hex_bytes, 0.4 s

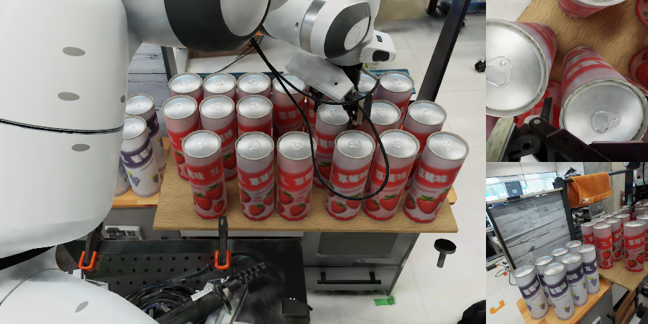R 173 651 694, -1 100 -2, -68 1 73, 88. Camera 908, -3 75 67, 100 4 0

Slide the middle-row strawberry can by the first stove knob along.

8058067FD800800800000
